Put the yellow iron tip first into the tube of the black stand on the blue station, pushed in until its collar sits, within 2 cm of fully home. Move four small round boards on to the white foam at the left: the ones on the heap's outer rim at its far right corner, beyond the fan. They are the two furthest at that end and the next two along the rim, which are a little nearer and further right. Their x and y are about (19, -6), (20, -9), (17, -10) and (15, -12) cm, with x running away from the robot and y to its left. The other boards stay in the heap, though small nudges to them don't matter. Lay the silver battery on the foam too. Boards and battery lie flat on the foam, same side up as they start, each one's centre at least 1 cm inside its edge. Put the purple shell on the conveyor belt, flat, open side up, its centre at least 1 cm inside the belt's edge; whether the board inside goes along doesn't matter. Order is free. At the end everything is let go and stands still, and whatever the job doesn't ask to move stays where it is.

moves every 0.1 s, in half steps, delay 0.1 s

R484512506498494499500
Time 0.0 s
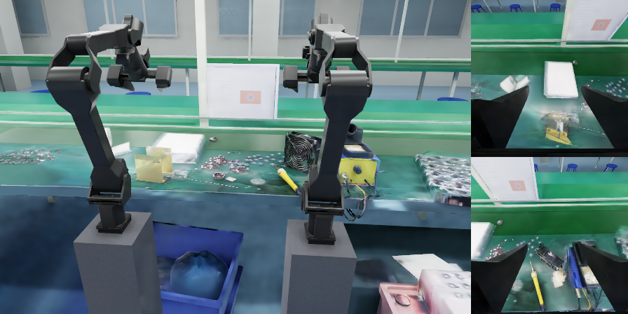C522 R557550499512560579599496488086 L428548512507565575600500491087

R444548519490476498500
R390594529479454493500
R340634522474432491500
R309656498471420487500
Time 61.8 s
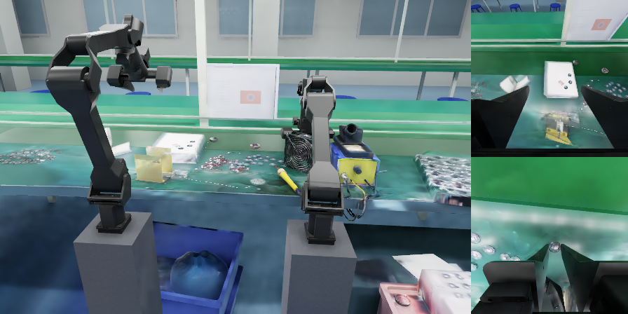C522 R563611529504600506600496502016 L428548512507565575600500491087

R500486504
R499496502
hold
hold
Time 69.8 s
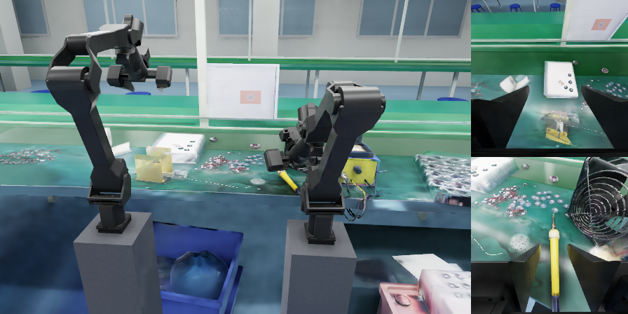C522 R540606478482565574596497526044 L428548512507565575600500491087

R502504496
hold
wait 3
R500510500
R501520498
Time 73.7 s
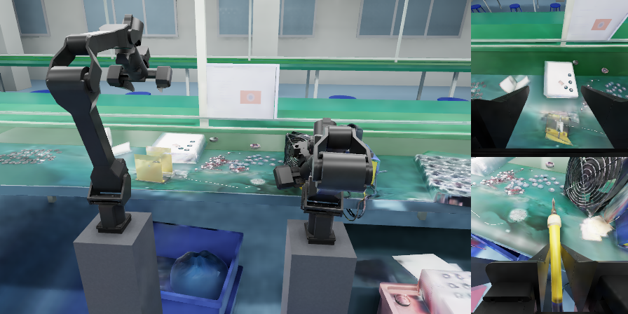C522 R545611462484565574597495525014 L428548512507565575600500491087

R503496493501502498490
R502498494
R503500493
R503498493
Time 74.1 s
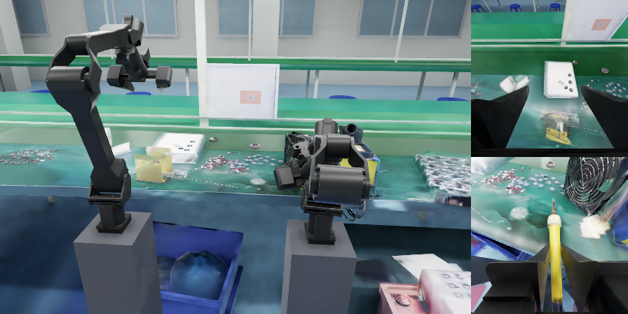C522 R545610461485565575597494524014 L428548512507565575600500491087

R501498492
R501498492
R501496492
R504496491
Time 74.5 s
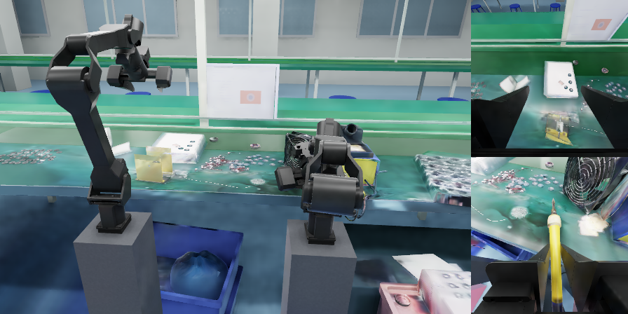C522 R546610459485565575597494524014 L428548512507565575600500491087

R504500491
R502500490
R501498492
R501500494
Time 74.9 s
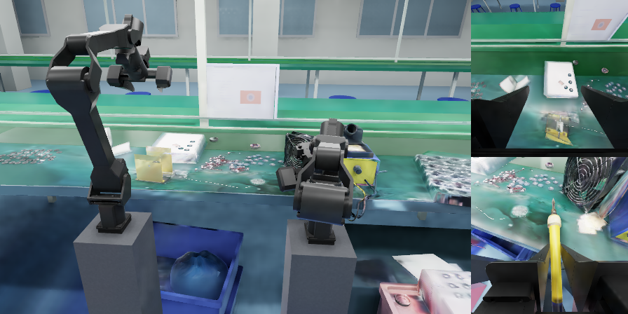C522 R546609457485564575597494524014 L428548512507565575600500491087

hold
hold
hold
hold
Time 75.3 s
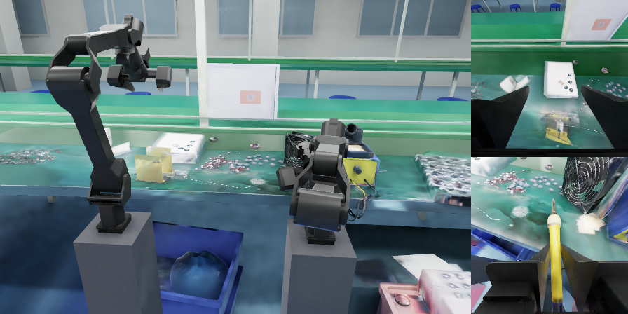C522 R546609457485564576597493524014 L428548512507565575600500491087

R502498501498500499490
R506486501496502498490
R514474502494504498490
R521462502493508497490
R525452502489508495490
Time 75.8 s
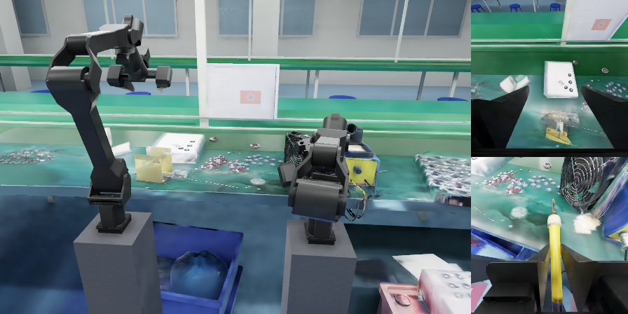C522 R549605457488567573597493522014 L428548512507565575600500491087

R531442505489510495490
R540436504487512494490
R543430506485512495490
R548426505482512497490
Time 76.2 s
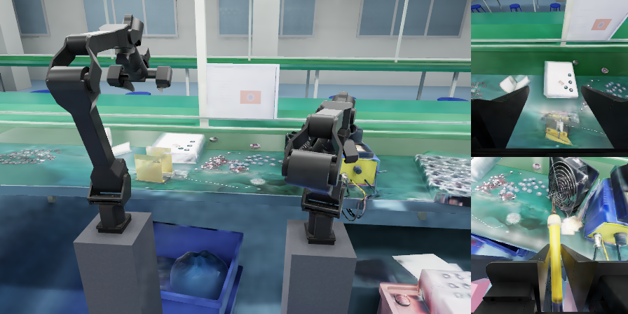C522 R555592457495574567598492516014 L428548512507565575600500491087

R551426507482512497490
R554428506482512497490
R557430505481512498490
R558434503481512498490
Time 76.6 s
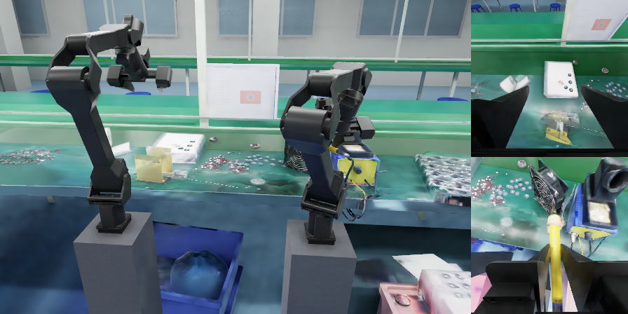C522 R565578459501583556599494508014 L428548512507565575600500491087

R560438502481512498490
R558444501480510500490
R556452500482510501490
R551460498484508502490
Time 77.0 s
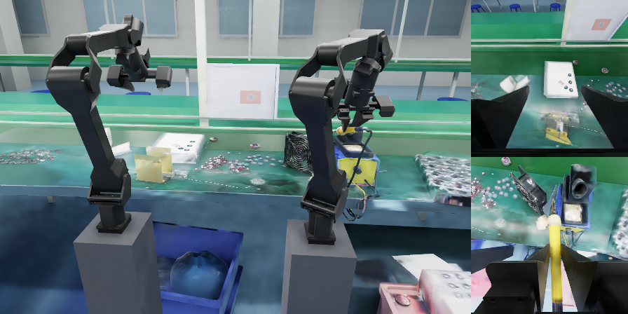C522 R577566459504590544600495502014 L428548512507565575600500491087

R547464496486508503490
R541470496488506502490
R535478495490504502490
R525486498493502501490
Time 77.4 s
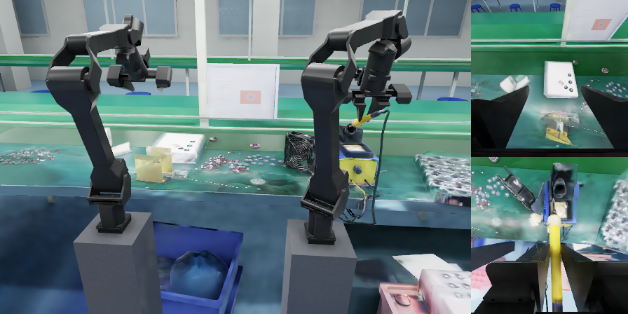C522 R585560458504593536600497498014 L428548512507565575600500491087

R514490497
R505496498
hold
hold
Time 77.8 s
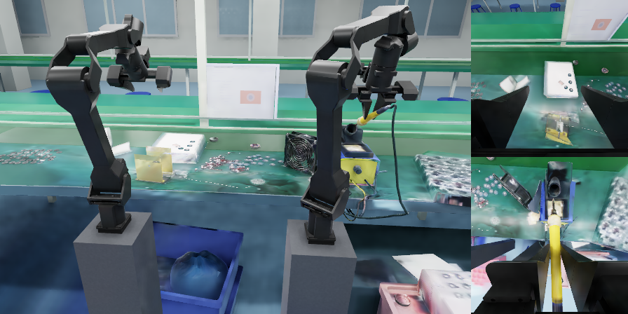C522 R586559458503594534600497498014 L428548512507565575600500491087

hold
hold
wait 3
R502504512
R502508520500502500490
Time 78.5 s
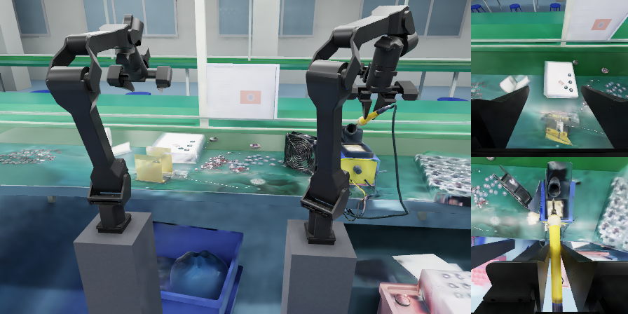C522 R586559458504594534600497498014 L428548512507565575600500491087

R505512524
R505512524
R503514523
R501514522
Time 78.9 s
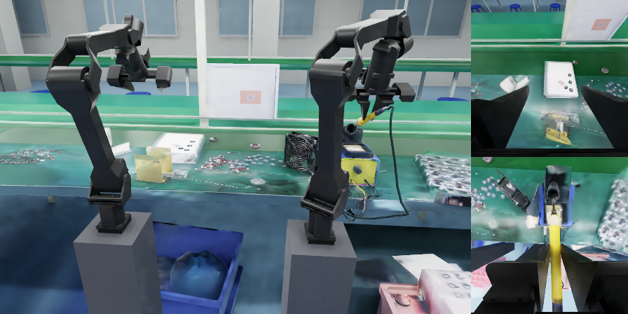C522 R587561463504594534600497497013 L428548512507565575600500491087

R501508513
R502508512
R500508515
R500510515
